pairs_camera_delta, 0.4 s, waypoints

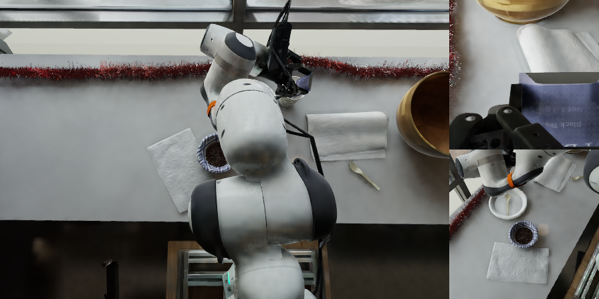R 255 -210 787, 90 25 36, -20 97 -17, 63. Camera 940, 0 -19 -98

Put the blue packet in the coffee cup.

position x=+2 y=-19 z=+8 rotation rx=-1.3 ry=+0.9 rz=-8.0 grip=-1
